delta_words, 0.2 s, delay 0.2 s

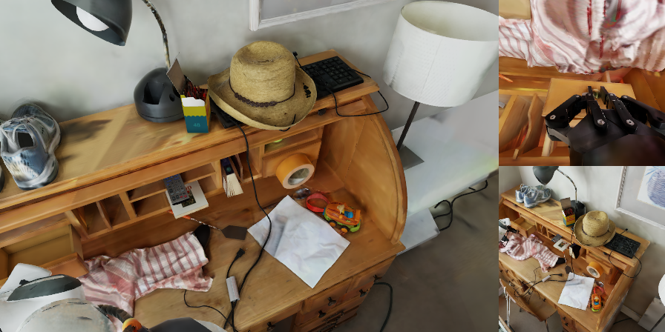R -511 799 322, -32 78 54, -86 0 -52, 23. Camera 993, 0 74 67, 100 1 0

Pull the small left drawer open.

R right 2 up 1 near 5 tipaway 0 close 23
